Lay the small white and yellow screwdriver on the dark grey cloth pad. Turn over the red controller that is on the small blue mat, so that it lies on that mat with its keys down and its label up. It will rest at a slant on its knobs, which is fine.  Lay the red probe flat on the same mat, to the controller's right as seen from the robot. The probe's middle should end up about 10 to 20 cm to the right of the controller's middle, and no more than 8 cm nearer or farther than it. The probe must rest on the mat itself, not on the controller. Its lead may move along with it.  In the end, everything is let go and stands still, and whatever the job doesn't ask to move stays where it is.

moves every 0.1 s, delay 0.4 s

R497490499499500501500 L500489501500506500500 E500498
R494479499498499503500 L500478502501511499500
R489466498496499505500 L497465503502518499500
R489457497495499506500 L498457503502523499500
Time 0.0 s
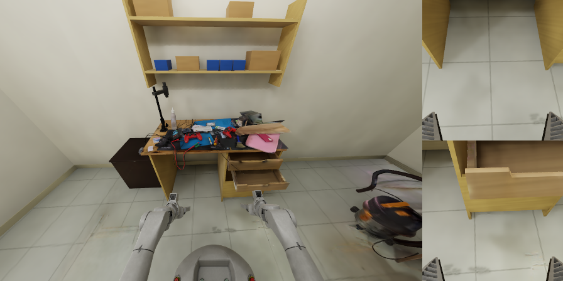C535 R571709353503585553600497500118e557607231 L451711348500587550600499503118e439606230 E500536

R487450501496498506500 L495452503502525499500
R487451501499498506500 L494451503502525500500
R493469502498499504500 L493471503501515501500
R493470499495499504500e573500522 L493470505502515501500
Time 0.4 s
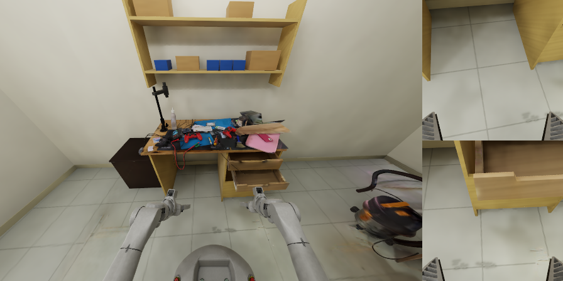C535 R567697351497587549600503501118e558607233 L452698350514585551598496480118e427602231 E500536

R498461496492499503500e581495533 L499459504502521498500
R495444496491498504500e579491542 L495448509503525499500
R493430494490498506500e635461545 L495448509503525500500
R492418492489497507500e665429552 L494447509504525500500
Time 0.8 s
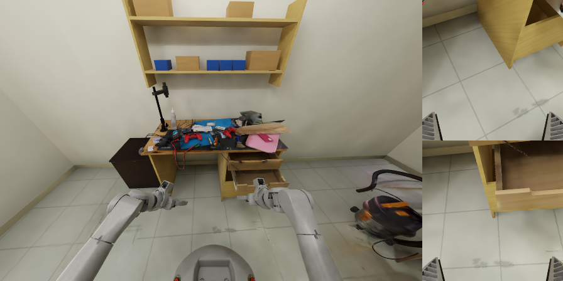C535 R560684352489587548599511503118e564607236 L452684350528584546589495455118e408592235 E500536

R495414484486498508500e664412557 L493449509504524499500
R504415473481500507500e652398559 L494449509503525499500
R513418465478503506500e631391558 L495449510503525499500
R519420464477504504500e609389555 L494447511504524499500
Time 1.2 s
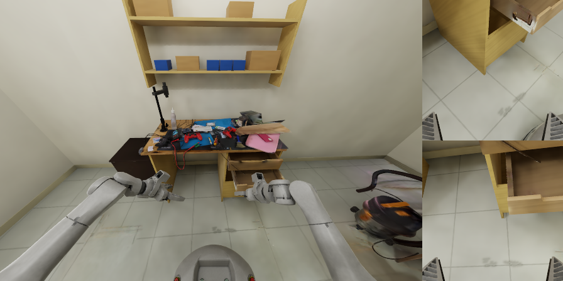C535 R552672357481586548598517508118e583604243 L452664352546581536568494427118e394578244 E500536

R522421469478505503500e585393548 L494445512504524499500e491457536
R521422479482505503500e562403541 L495445512504524499500e494454540
R516423492487505503500e542418533 L489441517506524499500
R511438505495503502500e523444522 L492450517506518499500
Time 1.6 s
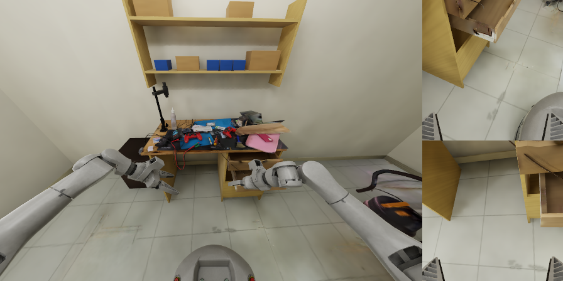C535 R543651354468586540595529514118e611588256 L452645354558579520538495408118e387562256 E500536

R506456515501501501500 L487453521507513500500
R500481506 L490466519506506500500
R501494503 L493474519506501500500
L498492506
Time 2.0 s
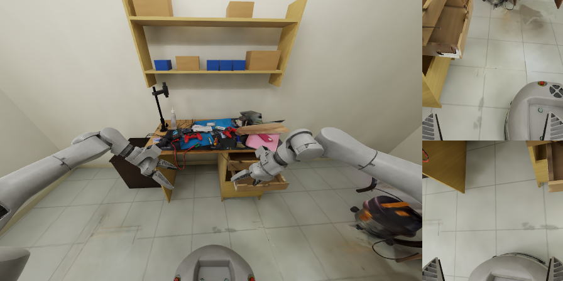C535 R545627347464590523593536505118e628565267 L453630353564577500506495400118e385546269 E500536

hold
hold
B505501500
B510502500
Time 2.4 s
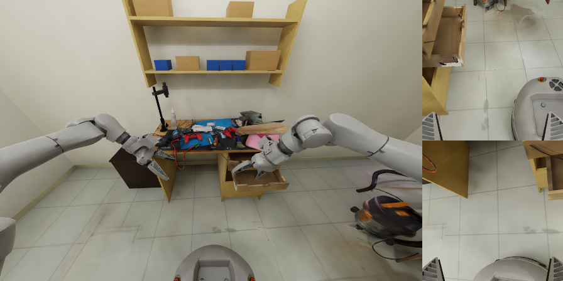C535 R545622348463590524593537506118e629559270 L451622357564577501501500400118e385536275 E500536

B515503500
B518505500
B520506500
B521506500
B521507500
B521507500
